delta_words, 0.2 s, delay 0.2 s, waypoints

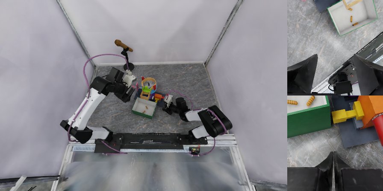R 117 942 409, -74 50 45, 54 5 84, 2. L -149 688 395, 35 87 36, 71 0 -70, 70. Camera 971, -4 87 50, 100 5 0

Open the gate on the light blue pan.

R left 24 up 9 away 17 tipaway 4 ccw 1 tipleft 2 close 1 L right 1 down 1 tipaway 0 open 1
